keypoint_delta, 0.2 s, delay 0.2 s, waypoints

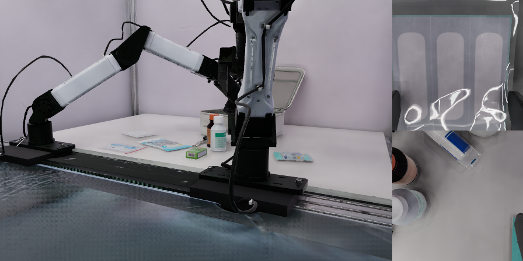R 133 56 888, 6 63 77, 100 0 -8, 86. L 182 174 1121, 62 58 52, 65 0 -76, 74. Camera 237, 0 19 98, 100 0 0

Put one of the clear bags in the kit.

R500500500500500500500500500 L499509500468500542515499477
